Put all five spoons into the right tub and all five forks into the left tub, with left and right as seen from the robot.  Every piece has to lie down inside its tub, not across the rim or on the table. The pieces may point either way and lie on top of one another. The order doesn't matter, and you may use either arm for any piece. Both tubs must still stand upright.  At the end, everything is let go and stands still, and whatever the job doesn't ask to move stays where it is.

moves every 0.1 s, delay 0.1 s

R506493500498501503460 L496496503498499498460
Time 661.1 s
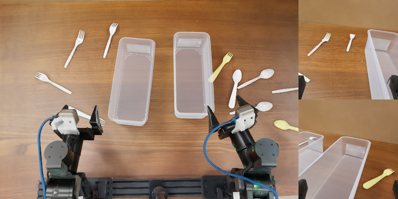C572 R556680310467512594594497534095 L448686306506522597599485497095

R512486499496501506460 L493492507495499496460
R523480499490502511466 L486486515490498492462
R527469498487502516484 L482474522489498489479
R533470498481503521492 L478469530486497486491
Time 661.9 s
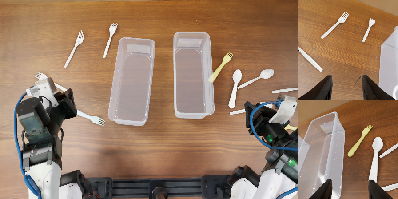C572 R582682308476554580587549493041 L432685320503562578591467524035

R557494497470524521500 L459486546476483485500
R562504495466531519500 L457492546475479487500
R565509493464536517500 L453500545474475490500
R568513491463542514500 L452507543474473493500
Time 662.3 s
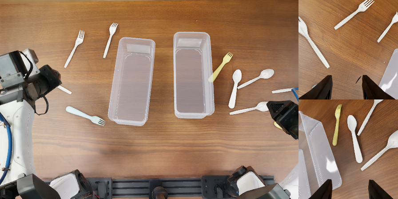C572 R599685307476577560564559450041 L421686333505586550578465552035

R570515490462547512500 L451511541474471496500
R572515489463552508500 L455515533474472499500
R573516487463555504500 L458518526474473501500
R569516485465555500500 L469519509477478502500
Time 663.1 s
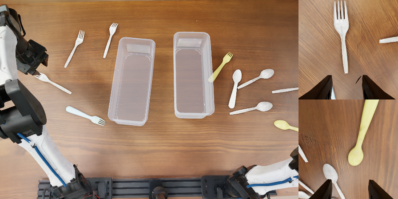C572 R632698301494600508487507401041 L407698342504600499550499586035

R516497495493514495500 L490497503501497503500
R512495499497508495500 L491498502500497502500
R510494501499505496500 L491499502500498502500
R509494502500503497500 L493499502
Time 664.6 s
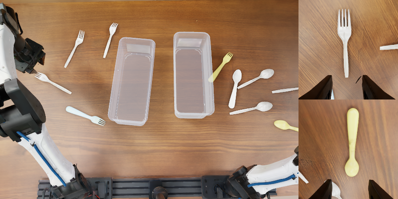C572 R637698299500600500471500404041 L404698343501600499548500588035

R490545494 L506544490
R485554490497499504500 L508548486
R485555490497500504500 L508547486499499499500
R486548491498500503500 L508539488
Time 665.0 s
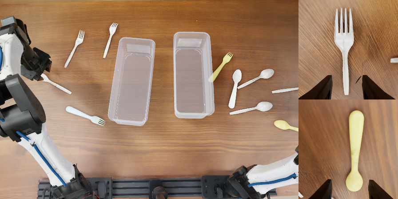C572 R637711299501600501471501404041 L405713342501600499547500588035

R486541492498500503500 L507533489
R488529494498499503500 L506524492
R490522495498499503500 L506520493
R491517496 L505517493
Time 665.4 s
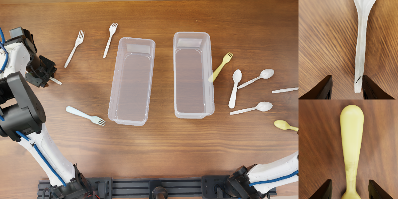C572 R636722298500600500471500404041 L406722340500600500546500589035

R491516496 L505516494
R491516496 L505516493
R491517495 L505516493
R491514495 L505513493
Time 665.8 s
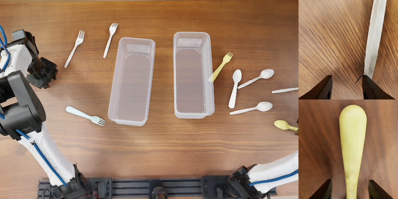C572 R636725298500600500471500404041 L406725340500600501546499589035

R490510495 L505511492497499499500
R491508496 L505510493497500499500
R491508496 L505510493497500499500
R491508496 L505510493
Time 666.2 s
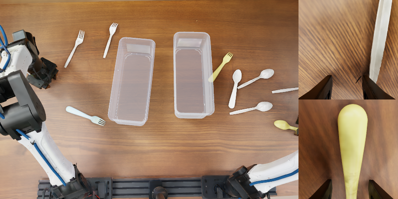C572 R636726298500600500471500404040 L406725340500600501546500589035

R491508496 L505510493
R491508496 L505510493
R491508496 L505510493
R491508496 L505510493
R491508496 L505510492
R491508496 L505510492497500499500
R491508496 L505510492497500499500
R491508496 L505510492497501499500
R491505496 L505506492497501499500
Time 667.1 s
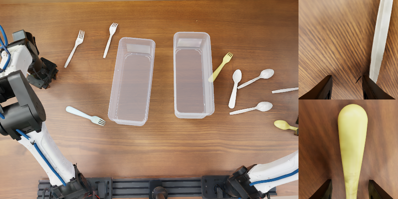C572 R636726298500600500471500404040 L406725340500600501545499589035

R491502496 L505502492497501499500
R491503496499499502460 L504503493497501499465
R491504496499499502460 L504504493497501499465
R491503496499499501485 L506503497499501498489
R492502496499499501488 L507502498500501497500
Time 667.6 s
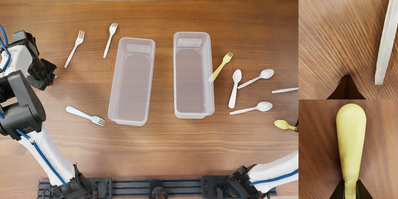C572 R636726298500600500471500404013 L405725339498600498545502589000

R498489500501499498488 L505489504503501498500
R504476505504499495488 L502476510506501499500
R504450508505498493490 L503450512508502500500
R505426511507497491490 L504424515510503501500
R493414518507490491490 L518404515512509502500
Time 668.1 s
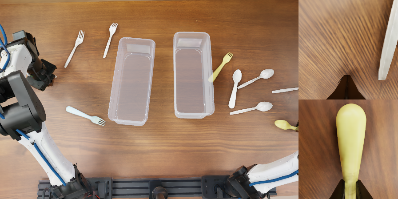C572 R634720297500600500471500404013 L406723337500600495545505589000

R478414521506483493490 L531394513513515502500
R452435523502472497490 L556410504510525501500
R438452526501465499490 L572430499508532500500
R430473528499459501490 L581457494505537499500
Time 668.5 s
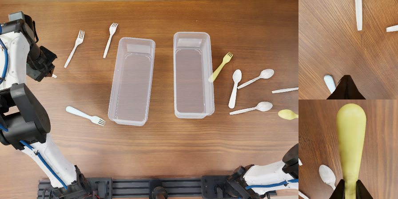C572 R623697303501600501490501400013 L417699337499600497558503582000

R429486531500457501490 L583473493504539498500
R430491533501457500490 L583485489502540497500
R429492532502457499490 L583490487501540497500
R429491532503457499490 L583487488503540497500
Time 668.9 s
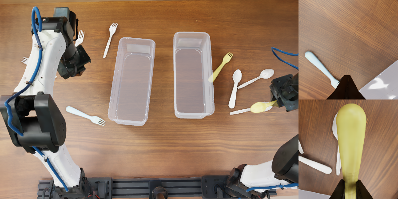C572 R598694314499600497536498407013 L444695336498600496585504552000

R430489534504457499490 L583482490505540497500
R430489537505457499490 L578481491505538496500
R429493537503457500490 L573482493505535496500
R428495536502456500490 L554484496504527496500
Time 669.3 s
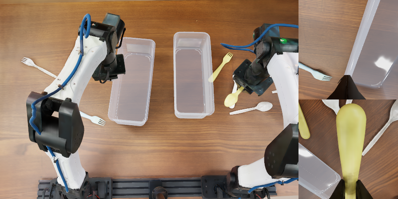C572 R573692326500600501575501434013 L470695333497600497599503514000

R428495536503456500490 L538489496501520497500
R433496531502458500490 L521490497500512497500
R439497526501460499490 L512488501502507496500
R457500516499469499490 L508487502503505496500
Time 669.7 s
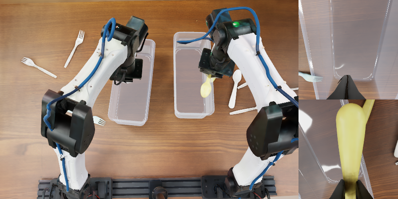C572 R548692337499600501596501474013 L481695332496600496600504496000

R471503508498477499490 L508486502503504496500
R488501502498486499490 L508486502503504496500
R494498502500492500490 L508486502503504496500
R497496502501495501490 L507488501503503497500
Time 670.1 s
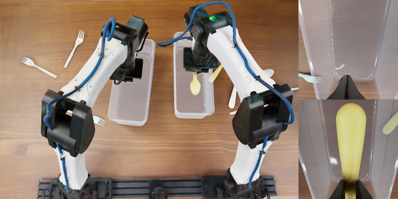C572 R539694340501600498600499495013 L481694332497600497600503494000

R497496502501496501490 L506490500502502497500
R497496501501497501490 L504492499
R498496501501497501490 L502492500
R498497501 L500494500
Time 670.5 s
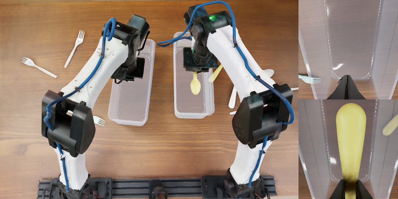C572 R539693340501600498600499497013 L483694332499600497600501492000

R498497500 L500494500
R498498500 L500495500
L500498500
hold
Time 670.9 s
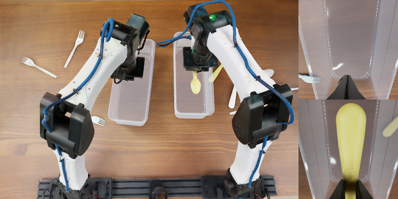C572 R538693340500600499600500499013 L483692332500600499600500492000

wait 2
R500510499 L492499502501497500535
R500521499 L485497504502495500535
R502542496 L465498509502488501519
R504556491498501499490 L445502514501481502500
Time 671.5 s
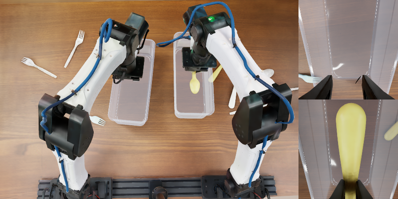C572 R538698342500600501600500499013 L481690333501600501600499494034

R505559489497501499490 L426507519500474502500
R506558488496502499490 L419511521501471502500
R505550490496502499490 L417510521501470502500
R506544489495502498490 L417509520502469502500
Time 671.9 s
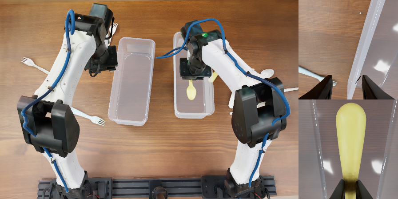C572 R538713341499600502600501499013 L460690339501600503598499518034

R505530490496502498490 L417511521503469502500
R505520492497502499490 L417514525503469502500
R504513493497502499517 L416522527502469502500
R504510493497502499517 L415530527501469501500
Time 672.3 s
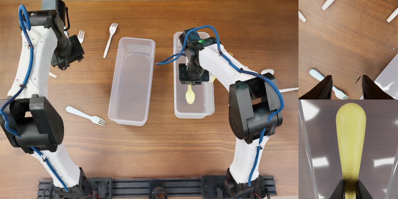C572 R538720340500600501600500499015 L430689347499599511585495552034

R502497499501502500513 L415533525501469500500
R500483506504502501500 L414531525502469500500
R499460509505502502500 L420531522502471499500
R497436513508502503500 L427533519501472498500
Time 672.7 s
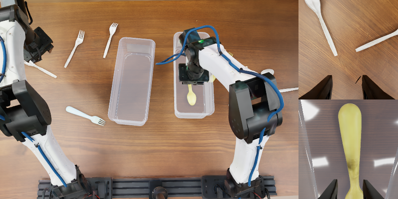C572 R538718340500600499600500499028 L403694355494599515565492575034

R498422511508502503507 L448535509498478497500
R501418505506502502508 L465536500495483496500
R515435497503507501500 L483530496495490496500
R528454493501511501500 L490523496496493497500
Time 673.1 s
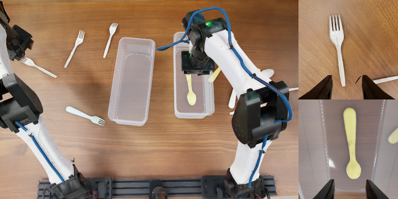C572 R538697341500600500600500499035 L390699358493599515552491585034

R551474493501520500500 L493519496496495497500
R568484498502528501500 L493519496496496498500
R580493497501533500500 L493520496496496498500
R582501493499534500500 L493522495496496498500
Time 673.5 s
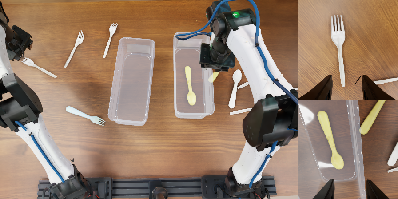C572 R554689341500600500598500480035 L390700358493599515551491586034

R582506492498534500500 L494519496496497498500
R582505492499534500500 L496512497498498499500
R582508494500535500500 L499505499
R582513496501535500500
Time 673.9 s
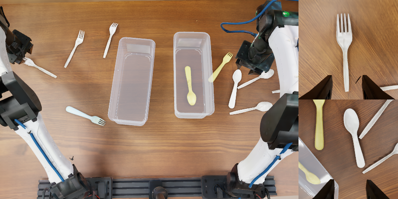C572 R582690339500600499584499446035 L389705357495599511548493588034

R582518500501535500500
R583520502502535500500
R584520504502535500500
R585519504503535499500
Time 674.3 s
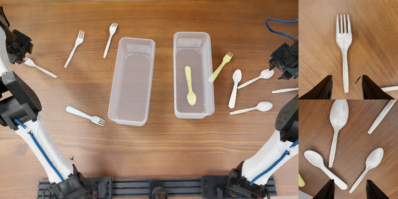C572 R610695339500600499560499420035 L388705357494599511547493588034

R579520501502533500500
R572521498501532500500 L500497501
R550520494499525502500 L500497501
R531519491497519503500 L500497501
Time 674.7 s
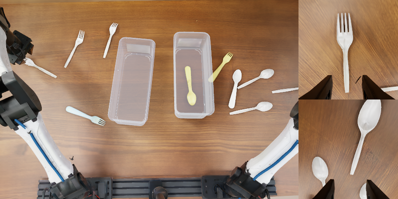C572 R636701341502600502531501405035 L389706357495599511547493588034

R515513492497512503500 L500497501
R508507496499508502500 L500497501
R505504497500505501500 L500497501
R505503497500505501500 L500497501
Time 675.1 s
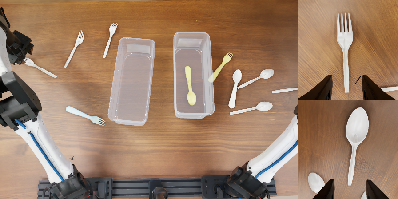C572 R641704339500600499521499402035 L389706357495599511547493588034

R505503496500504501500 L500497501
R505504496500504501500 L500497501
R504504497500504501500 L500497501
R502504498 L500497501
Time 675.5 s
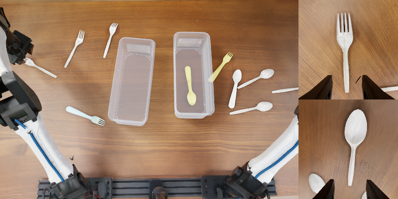C572 R642704339500600499519499402035 L389706357495599511547493588034

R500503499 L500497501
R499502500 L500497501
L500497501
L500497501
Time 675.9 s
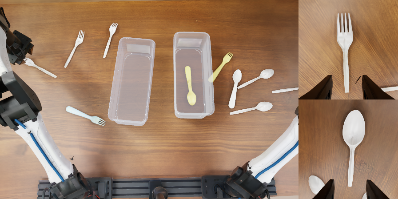C572 R642705338499600499517499401035 L389706357495599511547493588034

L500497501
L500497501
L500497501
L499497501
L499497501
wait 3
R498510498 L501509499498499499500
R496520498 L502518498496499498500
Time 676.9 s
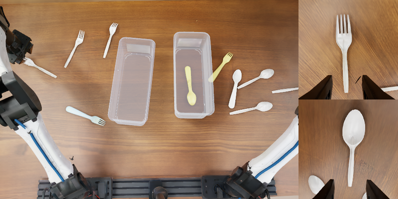C572 R642705338499600499517499401035 L388705357494599511547493588034

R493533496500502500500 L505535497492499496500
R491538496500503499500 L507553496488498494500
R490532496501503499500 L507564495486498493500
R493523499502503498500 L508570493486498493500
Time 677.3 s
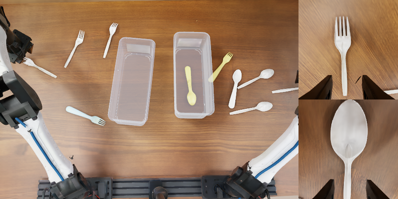C572 R640721336497600496515497401035 L388709358495599509546494588034

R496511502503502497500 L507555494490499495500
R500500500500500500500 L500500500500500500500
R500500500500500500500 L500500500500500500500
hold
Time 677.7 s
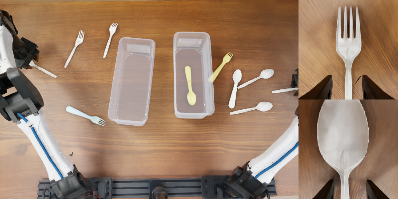C572 R639726334497600497513497401035 L389718357499600502545499589034

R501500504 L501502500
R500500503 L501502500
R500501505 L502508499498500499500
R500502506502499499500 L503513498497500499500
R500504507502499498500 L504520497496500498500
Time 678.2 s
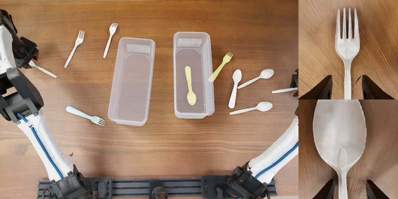C572 R639726334497600497513497401035 L389718357499600503545498589034

R499505508502499498500 L507527495494500497500
R497507506 L507531494494500497500
R495509503 L507534495494500497500
R495509503 L507538494494500497500
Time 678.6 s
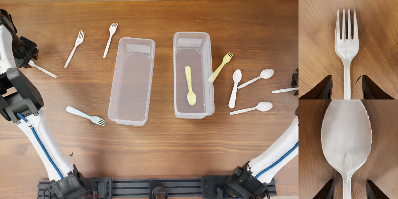C572 R640726336499600499513499401035 L388718357498600503545498589034

R495509502 L507541492493500497500
R494509501 L509542490492500496500
R494508501 L509541489492500496500
R494509501 L509539490492500496500
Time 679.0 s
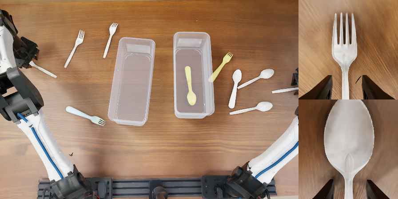C572 R640726336499600499513500401035 L388720358498600504545497589034

R494509501 L509537490492500496500
R494507501499499500465 L508535490492500496500
R494506501499500500465 L508533490493500497500
R494504498499500500487 L508532491493500497500
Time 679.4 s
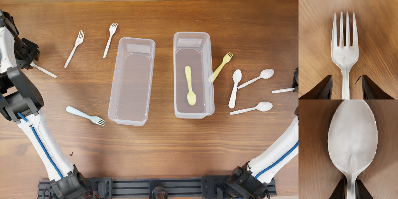C572 R640726337499600501514501401006 L388722358498600503545498589034

R494504498498500500495 L508531490493500497500
R498489503501499498495 L507524492494500497466
R503474508504499496500 L505514494496500498466
R501446510505498495496 L505510496497500498489
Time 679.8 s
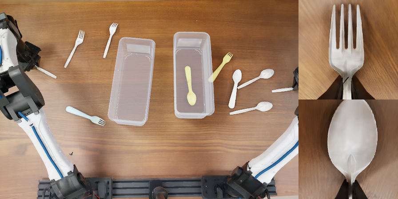C572 R640726337499600501513501401005 L389726356499600500545501589008

R499417513507497493496 L505508497498500498493
R482398515509490492496 L504491501501500499493
R464390514509483492496 L503474503504501500494
R439410512507473494496 L504446505509502503494
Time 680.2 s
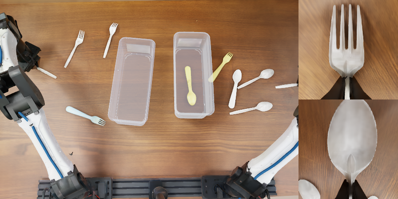C572 R635709337498600498517499402005 L389726356499600499545501590007

R426434512506467495496 L506417506513503505494
R418465510503463497496 L521395501513508505494
R415487506500462498496 L534387495512513505494
R416498505499461499496 L555409487508521503494
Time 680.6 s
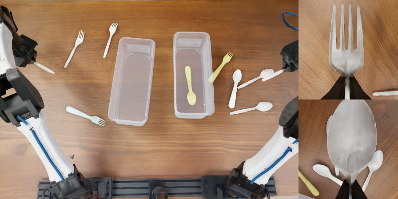C572 R609692341499600501549501413005 L393708355497600504547498588007

R417499507500461499496 L568433482504528502494
R418493509503462498496 L578463475498532500494
R418488511505462498496 L580484474495534500494
R418483512507462499496 L579495473496534500494
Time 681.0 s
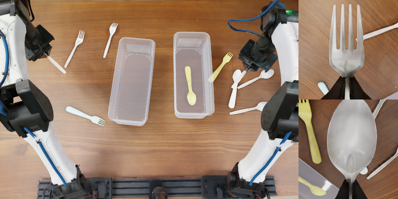C572 R576696344498600494583498445005 L420690349499600504573499569007

R419482514508462499496 L578496474498533500494
R423482515508464499496 L576492476501533500494
R426486515506466499496 L576491477502533500494
R447496507501474499496 L576493477502533500494
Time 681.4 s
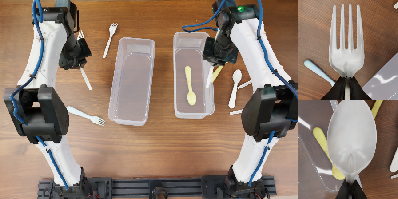C572 R551693347498600500597502476005 L445693342500600496590502543007

R465500503500481498496 L576496477502533499494
R485497502501489498496 L571493479503530499494
R495493504503494499496 L566490481503528499494
R498491504503496499496 L548488486504521498494
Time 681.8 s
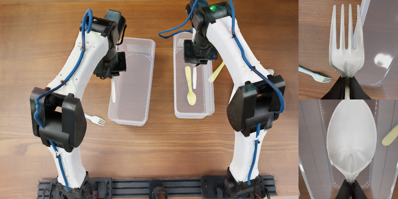C572 R539695347499600496600501494005 L472696335498600494600503509007

R499491504503497499496 L533488491504516498494
R499492504503497499496 L515488498504509498494
R499493504503497499496 L505488503504505498494
R499494502502497499496 L501488504504503498494
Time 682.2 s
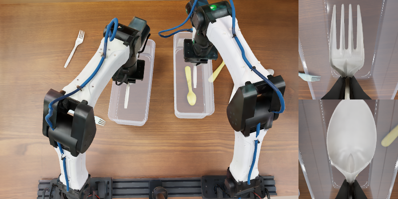C572 R539694347499600498600501496005 L483696331497600494600502493007

R499496501 L501488504504502498494
R499497501 L501488504504502498494
L501488504504502498494
L501488504504502498494
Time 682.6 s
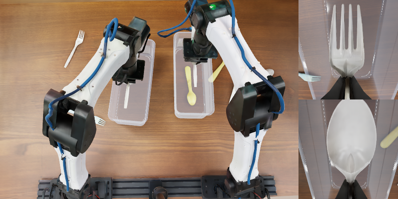C572 R539692348500600499600500498005 L483695331497600495600502492007

L501489504503501498494
L501490503503500499494
L500493502
L499497500
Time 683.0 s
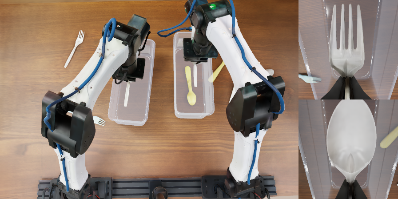C572 R539692348500600499600500498005 L483693332499600498600501491007

hold
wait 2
R500511499 L500512499
R500521499 L501523499
R502541495 L502543495
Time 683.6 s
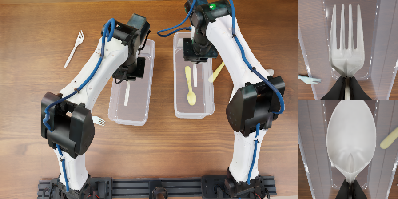C572 R538694348500600500600500498005 L484693333500600500600500491007

R503553492 L502558490496500501494
R504554489498499500496 L502563487495500502494
R504551490 L501564486494500502494
R504542490 L500559486493500503494
